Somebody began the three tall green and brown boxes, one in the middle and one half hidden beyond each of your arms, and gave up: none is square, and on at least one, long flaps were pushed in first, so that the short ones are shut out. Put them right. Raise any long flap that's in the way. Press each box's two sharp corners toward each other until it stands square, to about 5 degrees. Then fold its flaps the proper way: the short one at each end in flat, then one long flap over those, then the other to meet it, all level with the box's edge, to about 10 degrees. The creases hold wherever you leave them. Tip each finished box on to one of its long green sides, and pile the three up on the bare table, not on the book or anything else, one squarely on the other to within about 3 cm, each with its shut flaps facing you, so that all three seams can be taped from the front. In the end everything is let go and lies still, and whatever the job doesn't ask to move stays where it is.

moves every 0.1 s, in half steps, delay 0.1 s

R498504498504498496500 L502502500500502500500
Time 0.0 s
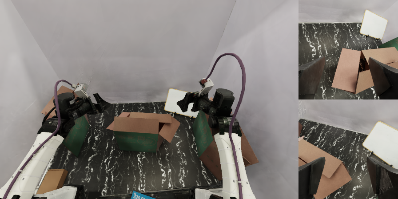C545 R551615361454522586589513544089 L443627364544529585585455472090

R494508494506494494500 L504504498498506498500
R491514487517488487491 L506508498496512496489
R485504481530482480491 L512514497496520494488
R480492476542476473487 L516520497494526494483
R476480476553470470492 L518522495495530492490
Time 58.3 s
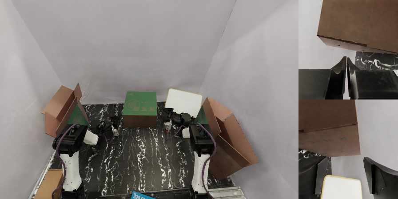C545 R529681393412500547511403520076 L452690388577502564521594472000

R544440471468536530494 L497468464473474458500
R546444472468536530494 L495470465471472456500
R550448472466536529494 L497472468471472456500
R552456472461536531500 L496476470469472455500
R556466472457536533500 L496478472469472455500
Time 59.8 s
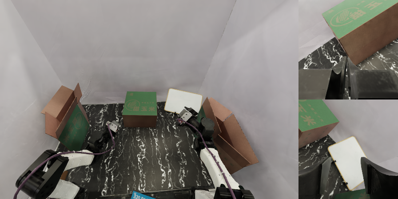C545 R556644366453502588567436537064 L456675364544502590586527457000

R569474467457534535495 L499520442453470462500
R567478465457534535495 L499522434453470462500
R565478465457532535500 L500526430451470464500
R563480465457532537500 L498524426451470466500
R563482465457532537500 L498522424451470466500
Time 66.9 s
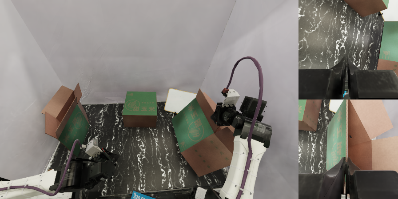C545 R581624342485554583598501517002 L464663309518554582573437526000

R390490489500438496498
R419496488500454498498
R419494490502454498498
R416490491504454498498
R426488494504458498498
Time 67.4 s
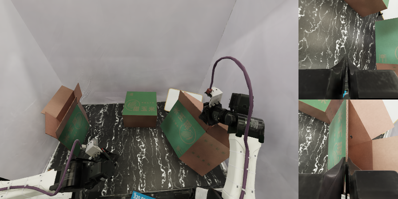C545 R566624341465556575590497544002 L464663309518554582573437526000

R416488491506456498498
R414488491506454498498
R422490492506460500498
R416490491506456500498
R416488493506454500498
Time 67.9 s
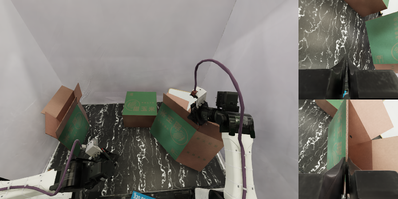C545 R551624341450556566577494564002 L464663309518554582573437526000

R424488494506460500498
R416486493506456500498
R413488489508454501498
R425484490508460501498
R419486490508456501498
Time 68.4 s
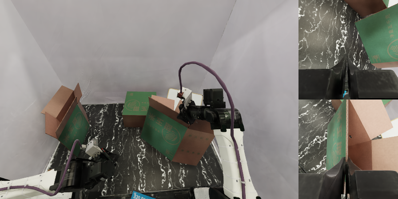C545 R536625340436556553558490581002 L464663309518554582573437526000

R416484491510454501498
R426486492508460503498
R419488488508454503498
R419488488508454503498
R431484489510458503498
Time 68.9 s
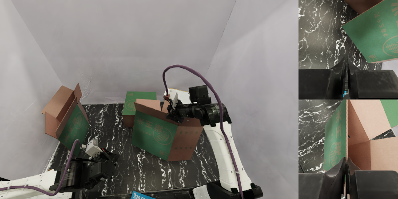C545 R523624341427556540538485591002 L464663309518554582573437526000

R433486487508458505498
R443490483508460505498
R443486483508460505498
R455488480506466504498
R461488481506468504498
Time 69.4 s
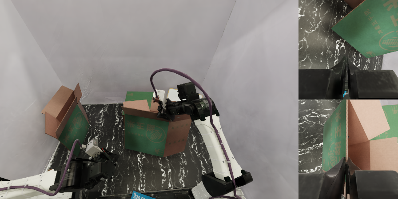C545 R512624341421555527519479596002 L464663309518554582573437526000

R467490481504470504498
R468490479504470506498
R468490479504472506498
R470492480502474506498
R475490480502478506498
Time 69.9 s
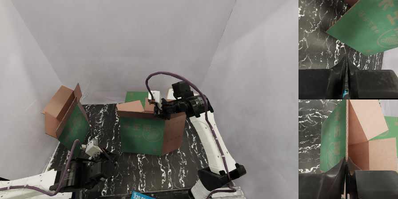C545 R508625341419555521508475597002 L464663309518554582573437526000

R475488480502476506498
R475490480502476506498
R477490480500478506498
R482492478497482508498
R488492479495486508498
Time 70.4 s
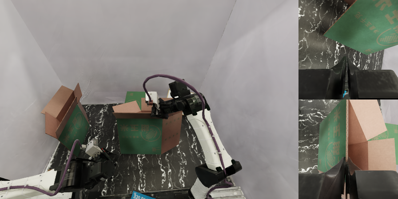C545 R505624341418555516501472596002 L464663309518554582573437526000

R490490479495488508498
R490490479495488508498
R492490479495490508498
R491490481496490506498
R493492487496494504498
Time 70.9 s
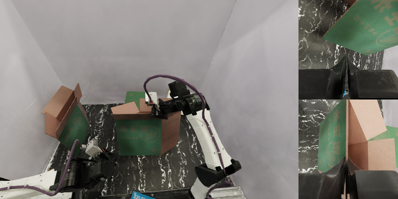C545 R504624340416553513498473596002 L464663309518554582573437526000

R496494494
R498502496
R500504498
hold
R500504502
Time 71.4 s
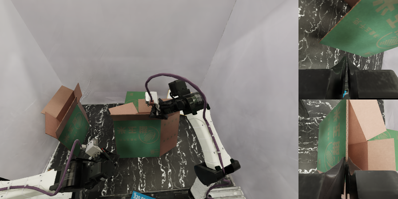C545 R504623338415552511496474597002 L464663309518554582573437526000

hold
hold
R500504502
R502504502
R502504502
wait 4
R502498502
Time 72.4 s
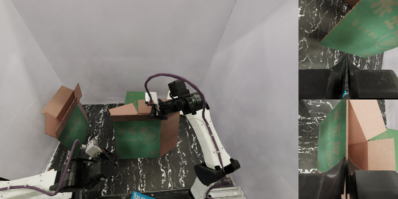C545 R504624338416553510496475597002 L464663309518554582573437526000

R500496502
R500496502
R502496502
R500500496 L500508502
R501504488 L502516504
R503510468 L501534510
R504508448 L501550516
R505504432508502503498 L502558522
R507500430510502505498 L506558525500502494500
R505502434510504505498 L512556527501504492500
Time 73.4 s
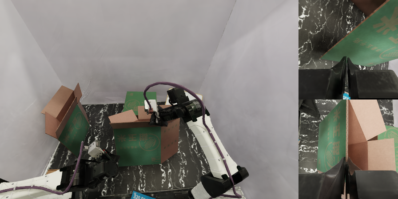C545 R504629328416554507494477597002 L463674311515556582575440527000

R505506440506504502498 L514556527503504492500
R500512448504506502498 L516552525503504492500
R502514454504506502498 L518546523503506490500
R500510470502506502498 L519528520503504490500
R502510478502506502498 L517522517503504492500
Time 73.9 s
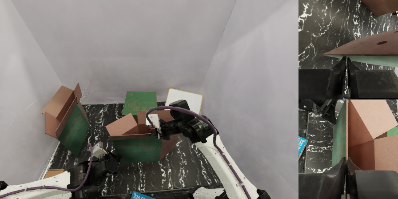C545 R505633316416553508494475597002 L462686315516556581575439527000

R499512486502506502498 L515520513502504494500
R499516490 L511520511
R498514494 L509516509
R498510500 L509510507502500494500
R498510502 L508508507502500494500
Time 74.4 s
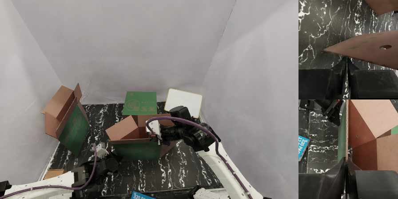C545 R505636314416553510495475597002 L463690316518556581575439526000

R498512502 L506510506
R500512502 L506508506
R500512500 L506508506
R500508500 L506506506
R500506500 L506504506
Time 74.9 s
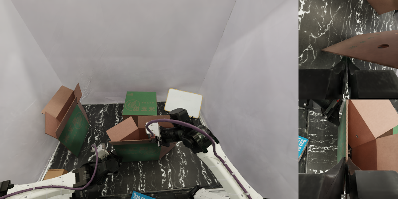C545 R505639314416553510495474597002 L463692316518556581575438526000

L506502506
L506500506
L504500506
L504500506
L504500504
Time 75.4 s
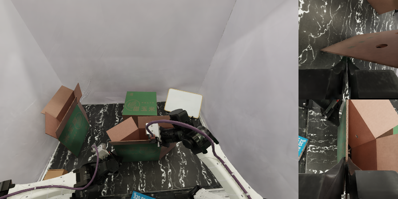C545 R505640314416553510496474596002 L464692317519555581574438525000

L502500504
hold
hold
hold
hold
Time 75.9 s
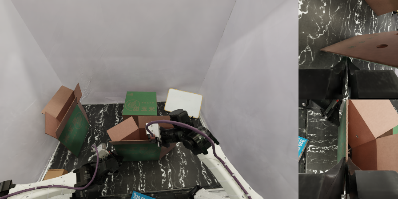C545 R505640314416553511497474597002 L464692317519554582573437525000

hold
R498500498502498500514 L500500494
R498500500502498500506 L501500490
R500500500500500500517 L495498482502500502500
R502504500498500500509 L490494475
R502504498496500498524 L476486470506496506500
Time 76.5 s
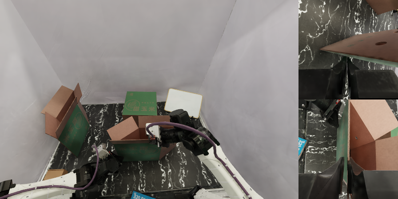C545 R504639314415552512496472596019 L465692315521555581574437524000

R502498498496500498515 L460478475509490511500
R503476490496500498516 L447468484513486515500
R503454484496500498507 L442460491515484517500
R516432475496504500500 L444448502517484515500
R531430468492510501500 L447438506519486516500
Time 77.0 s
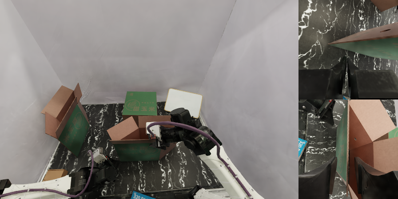C545 R504632313414549512496470595039 L459690311516553583578442522000

R559458467486520503493 L449440512519486516500
R583480468479528506493 L453440516519488516500
R578496472479526506495 L463450515517490513500
R580510480479526512494 L466450519517492513500
R575528490475524514494 L468450524519494516500
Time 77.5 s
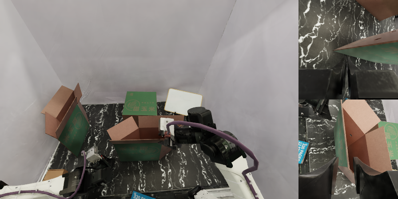C545 R516623308413544524512470595031 L454684312510548587581445521000

R564538501475522514500 L472452524517494513500
R559540513477522516495 L474448526519494514500
R553542518480518521495 L480446528519494512500
R547538518484514521500 L484448527519494510500
R548540530486516521495 L486448529519494508500
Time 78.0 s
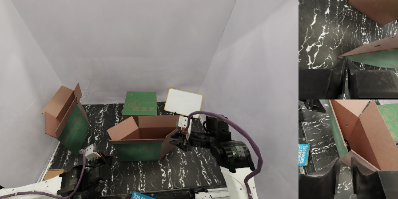C545 R531630314416539539536485592023 L450681315505544590585452519000

R544540532488514523495 L490448527521494508500
R543540536490514523500 L490450527522494506500
R549538546492518523500 L490454525522494506500
R546536550494516524500 L490458525522494506500
R548540556494518526500 L488466523519494508500
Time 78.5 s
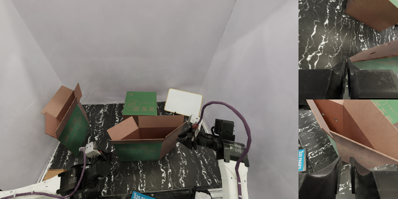C545 R540639321418532548549496587019 L450676319504537593587453515000

R550542558492520527492 L488474521519494510500
R551542560492520529492 L489480517519492512500
R553538562492522527494 L489480515519492510500
R553540564490522529500 L489478513519492510500
R555540565490524529500 L491476511519494508500
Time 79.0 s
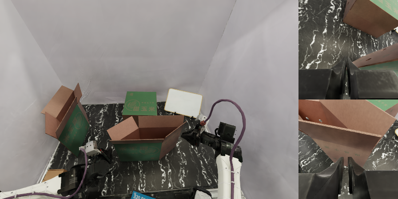C545 R550650331422523559562510578011 L450674322502529596589455512000

R551534560492522527500 L493478509517494507500
R549536564490524529494 L493472508519494508500
R541534563490524529494 L496466506520494506500
R536530557490522527500 L496468504518494505500
R524522554492522525496 L496468504516494505500
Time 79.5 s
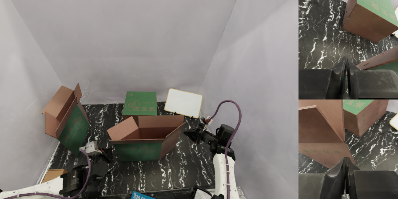C545 R557660341427515566568527568001 L450671323500520598590458509000

R516514551492522519500 L496470504516494505500
R510512547493522517500 L496474502514496505500
R507510543493520515500 L496478502512496505500
R505512537493518511500 L496480500510496503500
R504514530493518509500 L494480500508496503500
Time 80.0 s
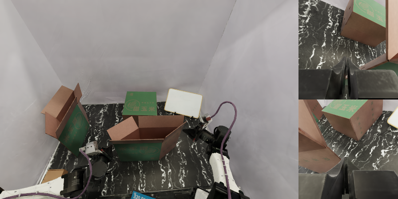C545 R557662347431510571569537562000 L451667324499513599591459507000

R504512528493516509500 L494484498506498502500
R500514526491516509500 L494486498506498502500
R500516526491516509500 L496488498
R502516524491514507500 L496490498
R506514521494512506500 L496494498
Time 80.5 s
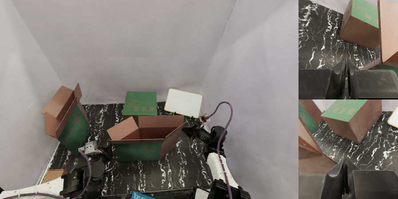C545 R554663349433509573569541559000 L451665324499511599591459506000

R513512517494512504500 L496496498
R513512515496510502500 L496496496
R511512513494510502500 L496498496
R511514513494510502500 L496498498
R509512511494508502500 L496498498
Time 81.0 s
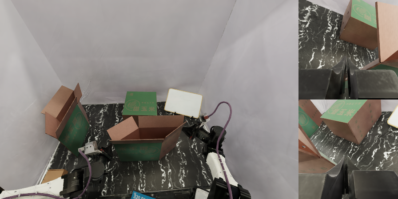C545 R555663350434508575570542557000 L451665324498510599591459506000

R506510506496506502500
R502506502
hold
hold
hold
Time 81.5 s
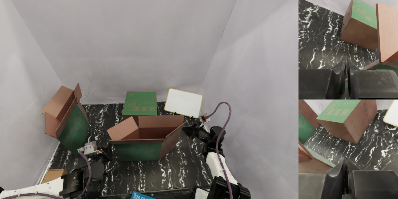C545 R556665351437510577572544554000 L450665324497510599591460506000

hold
hold
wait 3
R498500498 L504498504
R496500498 L505498508
R488498495 L513498513
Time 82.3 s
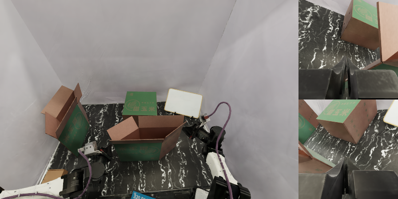C545 R556665351437510577572544554000 L450665324497510599592461506000

R483496493 L521500516
R476492496502500498500 L527496512
R474488500 L531494508
R471484510 L528482498
R468484520 L523470492503500492500
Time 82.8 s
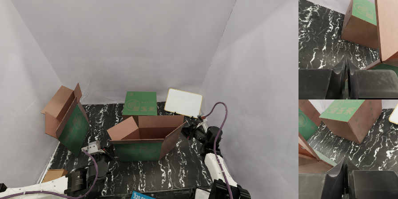C545 R551665351435510576571543555000 L453667325497511599593465507000

R456482527 L517462487503500490500
R447478536 L511466489503498490500
R440478543 L509474493503498490500
R440476549 L506478496503498490500
R440474549504506500500 L506480500501498490500
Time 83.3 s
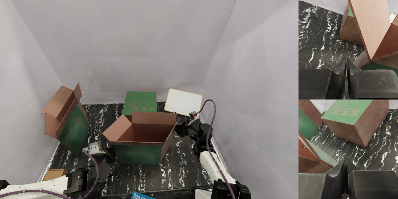C545 R540664355435511575571543555000 L455664323498510599593465506000

R433478541 L506480502501498490500
R429484533 L508478501501498488500
R434480529 L508480501501498490500
R462470527506508500500 L508482503501498490500
R464474523506506500500 L506484502501498490500
